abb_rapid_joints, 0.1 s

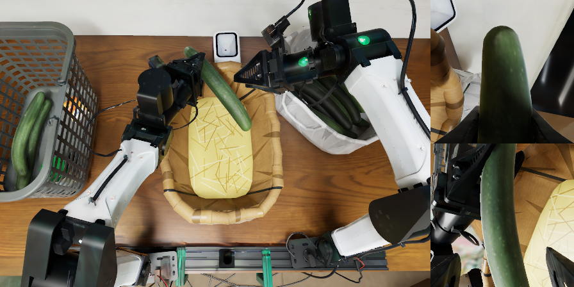R joints 9 101 99 -59 -56 15, 372 -44 309, 14 85 -50, 27 -52 -81, 61. L joints -20 92 55 26 15 -96, 451 47 272, 81 -55 -18, 22 1 98, 33. Camera 67 56 789, 33 -4 -94, -9 -100 2
T_ROB_R: MoveAbsJ [8.7,101.4,99.2,-59.2,-55.6,14.6], vmax, fine, tool0;
T_ROB_R: g_MoveTo 60.9;
T_ROB_L: MoveAbsJ [-19.6,91.9,55.4,26.1,14.8,-95.9], vmax, fine, tool0;
T_ROB_L: g_MoveTo 33.0;

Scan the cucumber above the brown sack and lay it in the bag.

T_ROB_R: MoveAbsJ [10.7,104.3,102.4,-59.6,-55.0,15.1], vmax, fine, tool0;
T_ROB_L: g_MoveTo 0.0;
